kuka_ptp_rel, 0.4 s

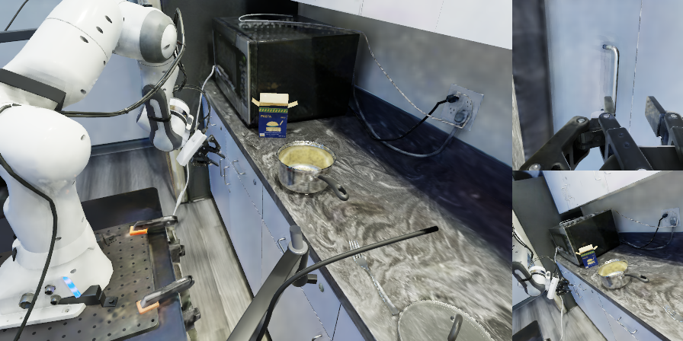R joints 46 57 12 -98 -101 133 49, 456 512 -75, 74 -3 -67, -67 2 -74, 38. Camera 180 -556 582, 32 78 -54, 93 -38 0

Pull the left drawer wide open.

PTP_REL {A1 -0.74, A2 4.44, A3 -1.15, A4 5.50, A5 -0.85, A6 1.46, A7 -1.34}
GRIP(30.2)
